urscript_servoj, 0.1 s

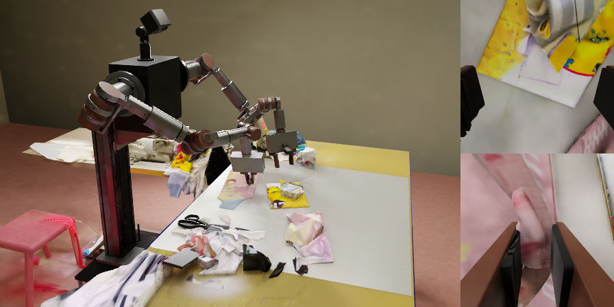R joints -37 111 41 -41 35 75 -35, 383 143 47, 5 27 -96, 100 5 7, 16. L joints -125 -73 137 -102 -34 96 -23, 520 225 118, 19 -17 -97, -67 -75 0, 72. Camera 941 -1679 873, -32 88 -34, 94 34 0
servoj([-0.6415, 1.9310, 0.7104, -0.7232, 0.6041, 1.3091, -0.6096]) # right
rq_move(198) # right
servoj([-2.1776, -1.2730, 2.3973, -1.7730, -0.5868, 1.6820, -0.3976]) # left
rq_move(1) # left

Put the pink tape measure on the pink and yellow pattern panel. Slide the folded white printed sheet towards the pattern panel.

servoj([-0.6600, 1.9083, 0.7105, -0.7154, 0.6110, 1.3011, -0.6294]) # right
rq_move(216) # right
